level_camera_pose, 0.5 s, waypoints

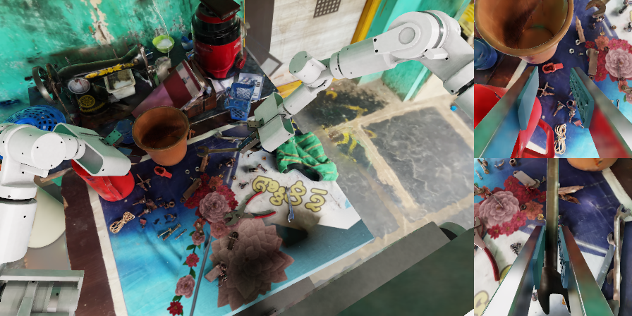R 22 785 501, -62 76 -17, -12 12 99, 12. L -283 682 409, 31 85 42, 79 1 -62, 30. Camera 893, 0 86 51, 100 0 0
R505696375438576483488512599012 L429670352531585542579501438030

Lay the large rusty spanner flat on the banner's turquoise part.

R480690355442579481470501596000 L455682346555581520533501406030
